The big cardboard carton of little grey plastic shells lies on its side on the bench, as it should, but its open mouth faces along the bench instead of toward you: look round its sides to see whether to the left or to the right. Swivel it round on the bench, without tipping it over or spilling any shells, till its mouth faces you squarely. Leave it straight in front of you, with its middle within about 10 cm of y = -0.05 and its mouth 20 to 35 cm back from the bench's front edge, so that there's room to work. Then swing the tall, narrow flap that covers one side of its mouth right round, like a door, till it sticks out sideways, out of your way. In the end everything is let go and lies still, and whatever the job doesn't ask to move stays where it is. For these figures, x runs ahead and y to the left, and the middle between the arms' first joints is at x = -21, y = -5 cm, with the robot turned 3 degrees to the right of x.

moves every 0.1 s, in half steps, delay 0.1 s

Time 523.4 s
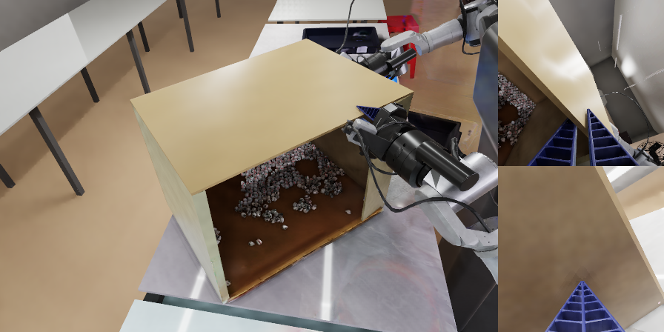C540 R542656511410523464483559579000e665609533 L545610424461500592546413519015e610644319

R481492518494502499500 L510498531
R481490516494502501500 L515498532
R480490514494502499500 L517496533
R480490514494502499500 L519496535
R485490507 L520496529
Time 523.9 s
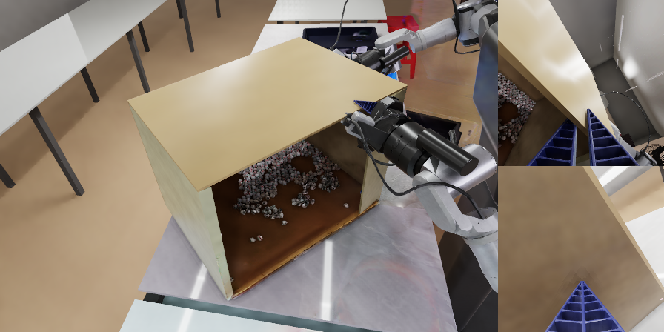C540 R538655517409523466487563577000e661609534 L545610431459500591545413520015e607647324

R482488504494500501500 L518496529
R476486503492500500500 L517496533
R474484503492498500500 L517496535
R476484501492498502500 L517496535
R475484499492500502500 L517494535500502500490
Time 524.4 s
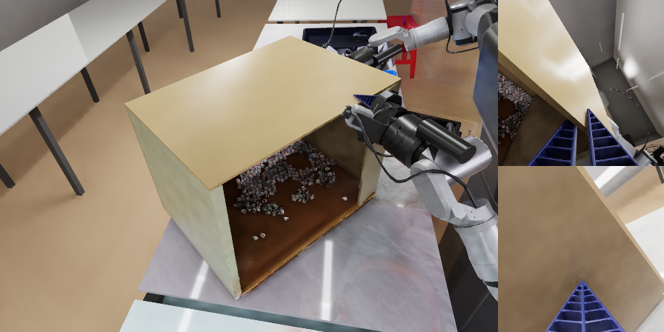C540 R532653522408522467489567574000e656608535 L547610437460500591545413520015e604649331

R473484499490500500500 L517494533
R473484497492498500500 L519494535
R480486494494498501500 L516494527
R480486490494498501500 L513494526
R475486489490498502500 L509494525
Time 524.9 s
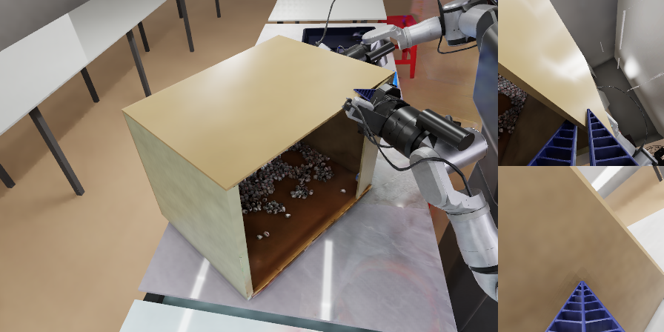C540 R527651524408522468493571570000e651609535 L548610443459501591545413521014e602652338

R471484487490498502500 L509494527
R471484485490498500500 L510494529
R471482485492498502500 L508494529
R472482483492498502500 L510494529502502502490
R472484483490498500500 L510494529
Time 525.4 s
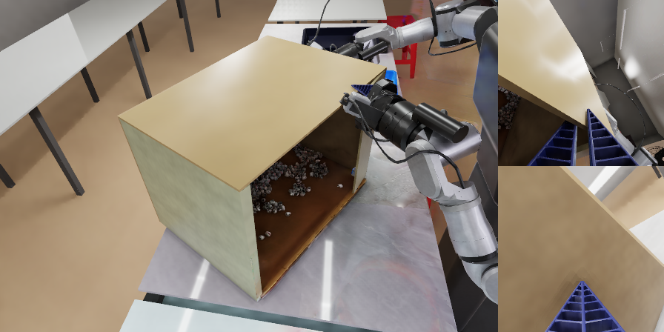C540 R520649526407520469495576565000e645609535 L547610449458500591545413521014e601653343

R478486482492498502500 L511494522
R477486478492498502500 L508494521
R475486476490498500500 L504494522
R472484473490498502500 L507494523500502500490e483494505
R470484473490496502500 L506494521e480492502
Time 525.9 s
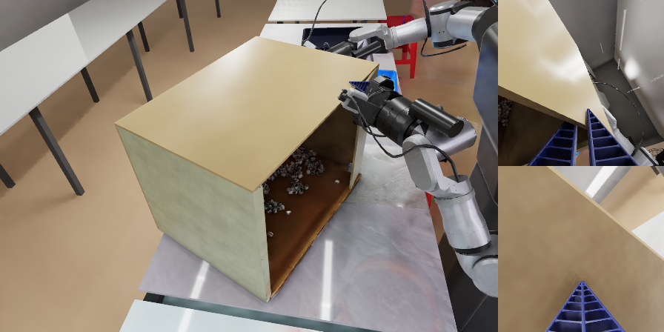C540 R514647526406519471498580560000e640609534 L547611453457501590544413521014e600654348

R470484471490496500500 L506494521
R472484471492498500500 L507494523502502502490
R472484471492498502500 L505494524
R478488472492496502500 L506494519e484494503
R480488469492496502500 L505494515e479490496
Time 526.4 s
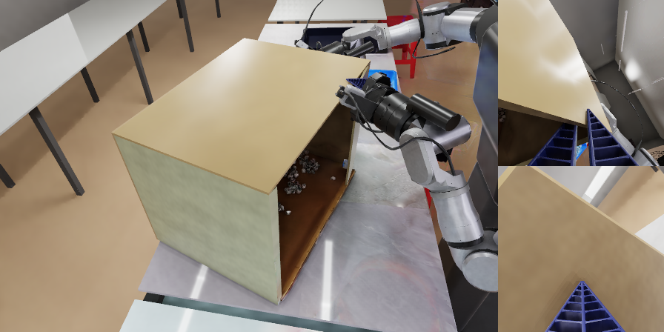C540 R507645525406518472500584555000e634610533 L546611457457500590544413521014e598653350

R477486466492496502500 L503494514500500502490
R474486462490496502500 L501494516
R472484463490496500500 L502492518e483492505
R472486463490496500500 L501492516e480490502
R474486460490496502500 L501492516501502504490
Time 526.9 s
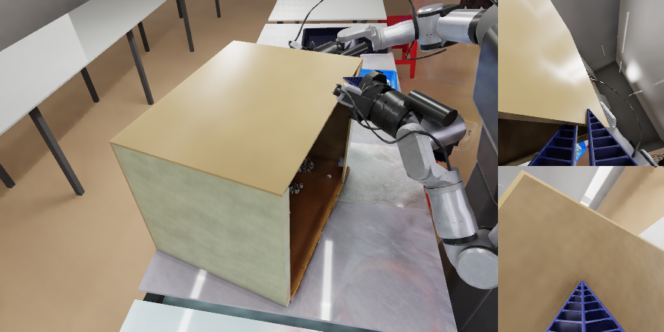C540 R501643523405517473502587549000e629610532 L545611459456501590544413522014e595652351

R474486462490496502500 L499492516
R481488465492494502500 L503492514
R480486461492494502500 L502492512500500502490
R478486460492496500500 L500492512e484490499
R477486456492496500500 L498492513e478488494
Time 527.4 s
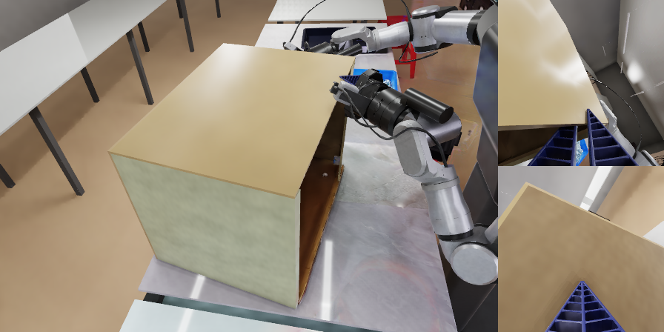C540 R495641520405516474504590544000e625610530 L543611461455501589544413523014e593652352

R479486457492496502500 L498492511
R479488457492494502500 L500494510500500502490
R481488457492494502500 L500494510
R484488458494494501500 L502492510e488492500
R486490460494494501500 L502492510e487492496
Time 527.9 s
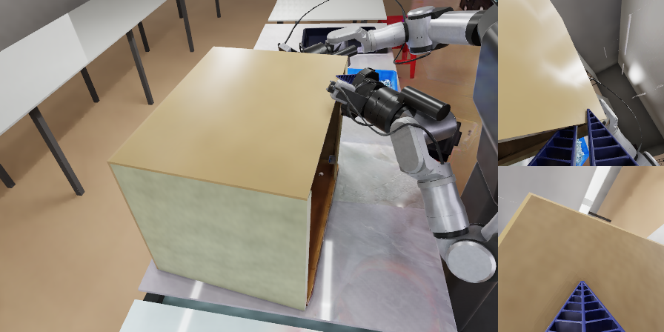C540 R490639517404516475505592540000e621610529 L541611463454501589544413524014e591650352

R488490462494494501500 L504492509
R488492462494494501500 L504492509
R491492463494494501500 L504492507
R496490468496492501500 L505492507
R499490474496492501500 L507492505
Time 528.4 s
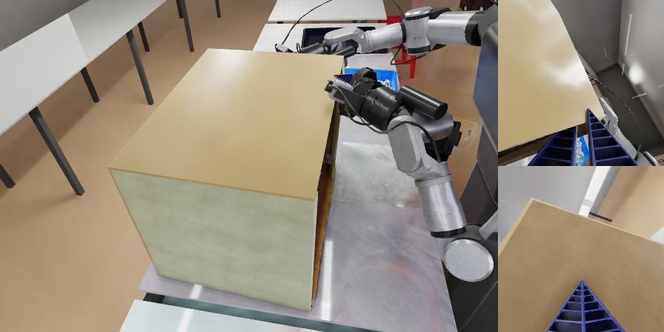C540 R488638516404515475505593537000e619610528 L540611463454501589544413524014e590649352

R502488477496494503500 L507492505
R502486481498494502500 L507492505
R501486484498494502500 L507492505e490492492
R501488485 L507492505e490492490
R500490488 L507492503
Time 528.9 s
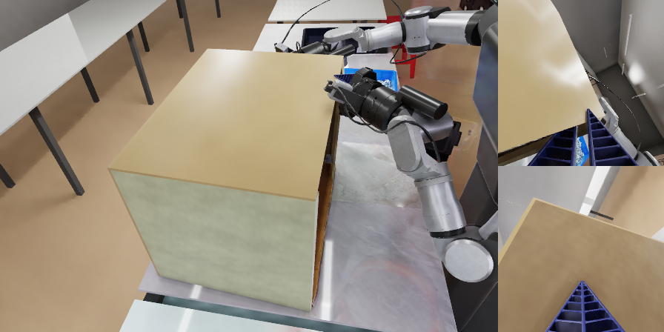C540 R488637516405515474504593537000e619609528 L540611463454501589544413524014e589649351

R500488490 L507494503
R500488492 L505494503
R501488494 L504494501
R501488494 L502494500
R499490496 L502494500
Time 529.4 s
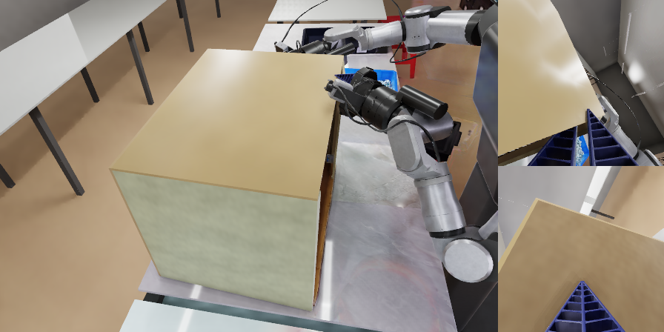C540 R489636516405514473504593536000e619609528 L540611463455501589544414524014e588649350

R500492498 L502496500
R500492500 L502496500
R500494500 L500496498
hold
hold
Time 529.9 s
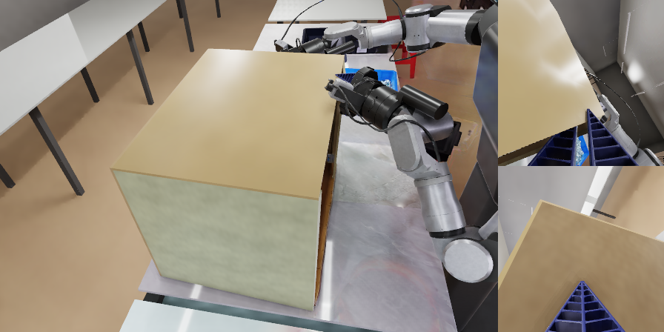C540 R489634516405514472503593536000e619608529 L541611464455501589545414523014e588648350

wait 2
R500502488
R497502476
R499502476
R493502473 L500502508
R486502470 L501502516
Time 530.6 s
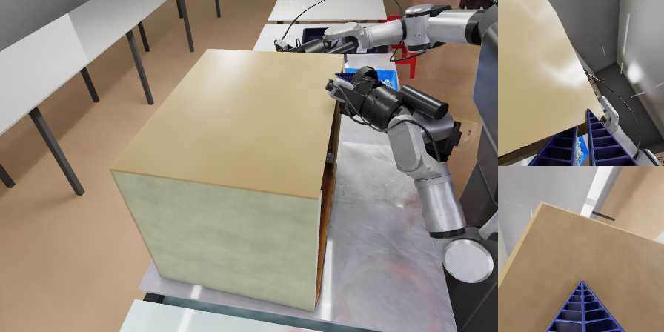C540 R488634515404514474504593537000e618608528 L540610463454500589545414523014e588648351

R484504469 L502504520
R490504469 L503506514
R490502469498494500500 L500508512
R488502470498494500500 L499508515
R488502470500494500500 L499508516
